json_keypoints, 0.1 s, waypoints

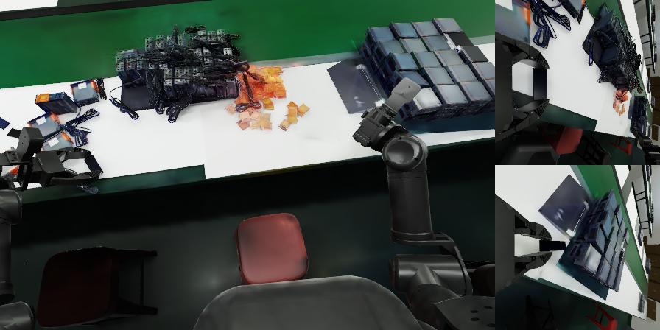R 537 -458 47, 44 -58 -69, -80 -60 -1, 28. L 540 419 24, 35 -62 -70, -87 -49 0, 72. Camera 140 24 734, 42 -6 -91, -15 -99 0
{"right": {"points": [485.0, -388.9, 130.0, 556.5, -443.9, 47.3, 518.2, -472.3, 46.9]}, "left": {"points": [498.6, 494.2, 108.1, 500.2, 396.7, 24.3, 580.5, 441.8, 24.0]}}

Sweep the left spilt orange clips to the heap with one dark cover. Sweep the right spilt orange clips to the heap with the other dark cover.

{"right": {"points": [484.1, -389.2, 108.3, 550.8, -447.4, 25.2, 521.1, -469.5, 25.1]}, "left": {"points": [498.5, 493.2, 91.6, 505.5, 397.2, 9.0, 576.9, 438.0, 8.6]}}
